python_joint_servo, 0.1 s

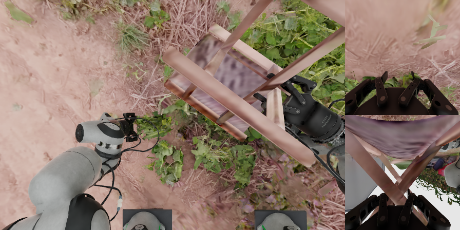R joints -1 -14 8 -142 121 120 43, 567 -66 578, 58 82 0, -82 58 -1, 53. L joints 21 41 -7 -128 -56 152 -27, 457 343 30, 5 -47 -88, 99 10 0, 76. Camera 487 145 1055, 3 3 -100, -1 -100 -3
right.servo_j([-0.024, -0.240, 0.140, -2.472, 2.107, 2.095, 0.752])
right.gripper.move(0.053)
left.servo_j([0.366, 0.714, -0.126, -2.237, -0.981, 2.649, -0.472])
left.gripper.move(0.076)

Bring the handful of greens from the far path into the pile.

right.gripper.move(0.013)
left.servo_j([0.365, 0.721, -0.125, -2.228, -0.978, 2.642, -0.472])
